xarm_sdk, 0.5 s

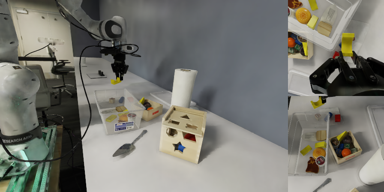R 461 234 176, -1 -4 -100, -44 90 -3, 30. Camera 205 -629 374, 43 84 -33, 90 -44 5
arm.set_servo_cartesian([461.2, 234.0, 176.3, -178.5, -1.5, -153.9])
arm.set_gripper_position(292)

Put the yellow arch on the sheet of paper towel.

arm.set_servo_cartesian([427.1, 281.0, 144.1, -178.2, -5.9, -150.7])
arm.set_gripper_position(0)
